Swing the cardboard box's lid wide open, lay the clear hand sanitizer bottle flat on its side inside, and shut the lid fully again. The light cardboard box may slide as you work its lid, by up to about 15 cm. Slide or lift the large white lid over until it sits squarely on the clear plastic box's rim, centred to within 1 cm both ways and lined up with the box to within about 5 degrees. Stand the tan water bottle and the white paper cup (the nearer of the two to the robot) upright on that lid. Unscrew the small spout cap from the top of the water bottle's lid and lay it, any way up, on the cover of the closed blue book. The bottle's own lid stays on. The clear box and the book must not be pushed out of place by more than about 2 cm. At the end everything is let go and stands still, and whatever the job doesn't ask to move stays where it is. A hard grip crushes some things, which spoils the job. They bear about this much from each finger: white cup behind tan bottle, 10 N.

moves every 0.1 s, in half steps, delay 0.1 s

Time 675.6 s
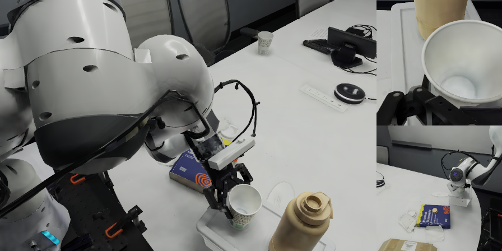C546 R532679346547565441423497436085e465544316

R503508496501500493500
R502506495501498493500
R500506496501498493500
R498506496
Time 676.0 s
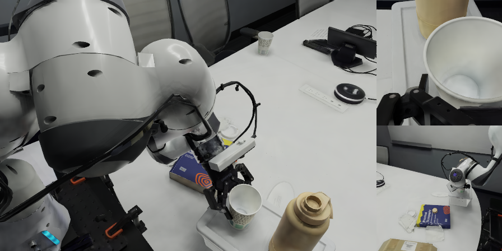C546 R533680346548565441423499436088e466545316

R495504498
R493502499
R496500500
R483496515
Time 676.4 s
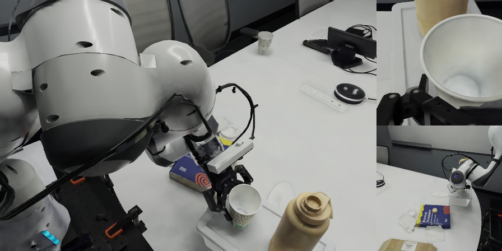C546 R532680346549564441424500436088e466545317

R472492532
R461490547
R453484553
R447464554
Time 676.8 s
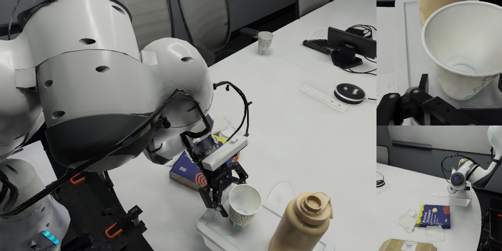C546 R529681351551565443425501434088e466545318

R442446554497504504500
R443414551496506502500
R444386549496504502500
R460402527496504500500
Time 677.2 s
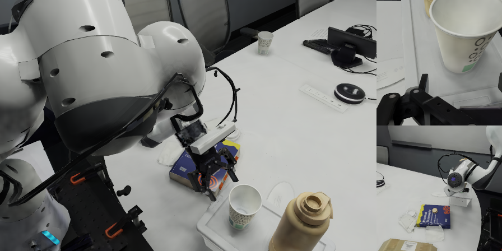C546 R522676361550566444424502435088e465543322

R473428505494502501500
R485460483492502502500
R488480477494504505500
R490488480496504506500
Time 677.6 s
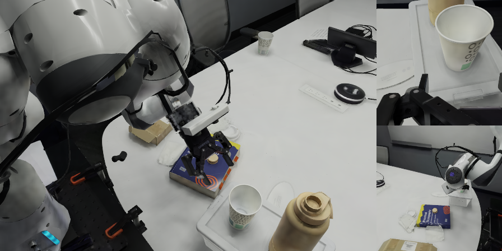C546 R519666365552564443425503434088e460536325

R491490482496504506500
R494488488
R495488496
R497490499
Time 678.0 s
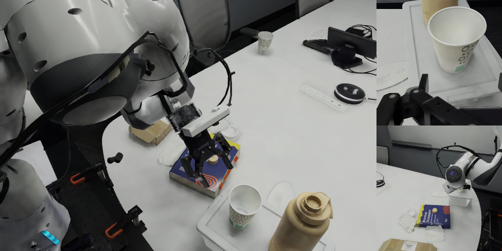C546 R518666363549564442423501436088e460535325

R498494501
hold
hold
hold
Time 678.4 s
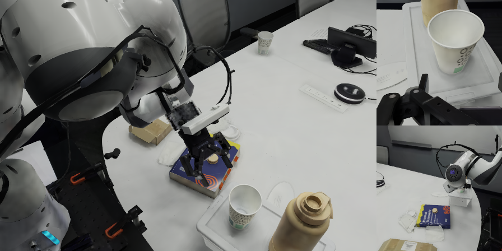C546 R518665363549564441424500436088e459534325

hold
hold
hold
hold
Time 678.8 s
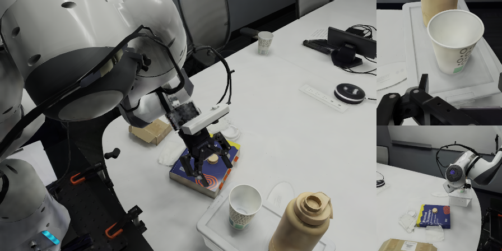C546 R518665363549564441424500435088e459534325

hold
hold
hold
hold
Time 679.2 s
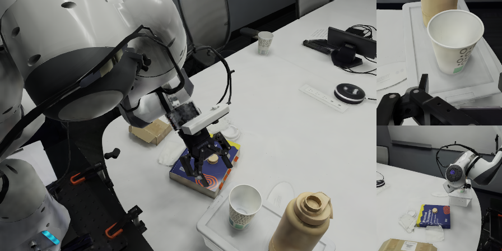C546 R518665363549564441424500436088e459534325

hold
hold
hold
hold
